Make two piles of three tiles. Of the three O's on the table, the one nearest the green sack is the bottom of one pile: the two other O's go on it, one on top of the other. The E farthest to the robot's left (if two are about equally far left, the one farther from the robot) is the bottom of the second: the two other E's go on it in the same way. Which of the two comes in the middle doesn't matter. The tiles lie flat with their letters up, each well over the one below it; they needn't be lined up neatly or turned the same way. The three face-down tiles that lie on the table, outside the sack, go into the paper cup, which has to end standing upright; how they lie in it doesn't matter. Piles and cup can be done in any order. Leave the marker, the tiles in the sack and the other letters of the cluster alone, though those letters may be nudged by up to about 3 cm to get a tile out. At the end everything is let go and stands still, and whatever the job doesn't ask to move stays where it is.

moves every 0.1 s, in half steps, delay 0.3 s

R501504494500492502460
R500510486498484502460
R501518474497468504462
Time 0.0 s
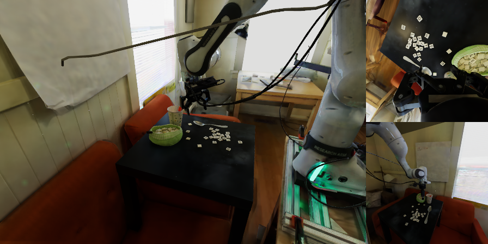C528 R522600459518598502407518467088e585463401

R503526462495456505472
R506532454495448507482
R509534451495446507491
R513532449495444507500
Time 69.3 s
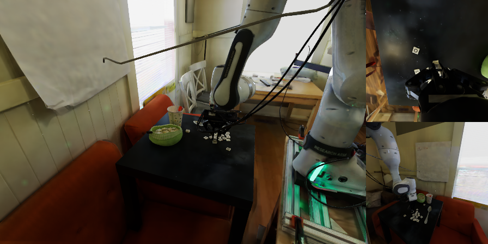C528 R543626439499600501402499519017e584463400

R497498494
R499498494
R501498494
R501498496
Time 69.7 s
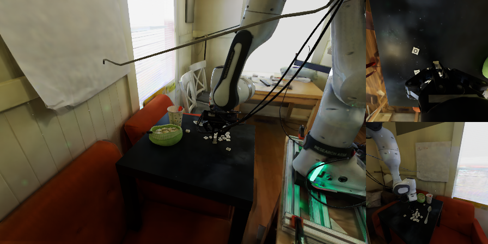C528 R542626439499600501402499520017e583464400

hold
hold
R504498503
R504498503
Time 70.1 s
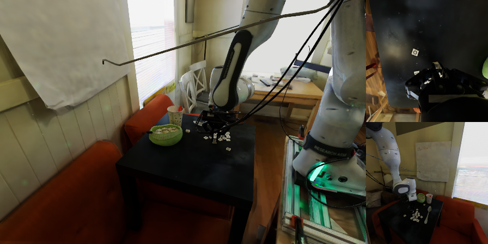C528 R542626438500600500402500521017e583464400

R504498503
R504498501
hold
hold
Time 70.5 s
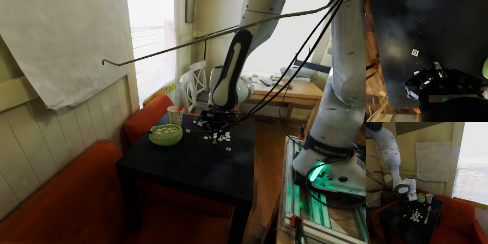C528 R542626438500600500402500521017e583464400

hold
hold
hold
hold
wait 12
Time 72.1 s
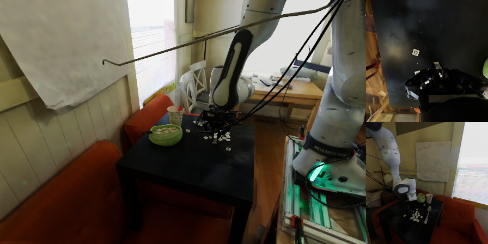C528 R542626438500600500402500521017e583463399

R500500502500500500515
R500502502500500500515
R500500502500500500515
R500500502500500500506
R500486502
R498472502
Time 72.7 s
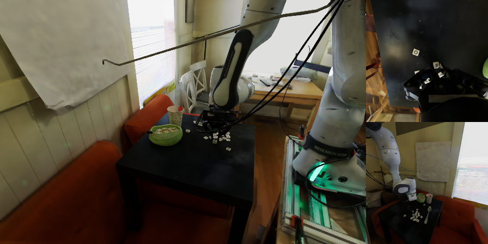C528 R542626438500600500402501521032e583463399

R500468498500492500500
R501466494500486500500
R508474485500472500500
R517480480500460500500
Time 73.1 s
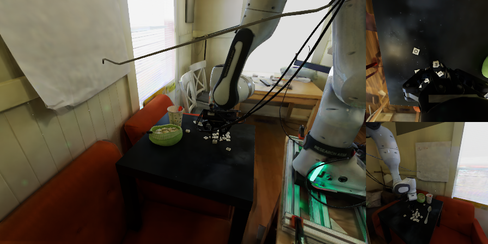C528 R542624439501600500402500520032e585462399

R524488475498454500500
R526492473498450500500
R525494475498450502500
R524496475500448502500
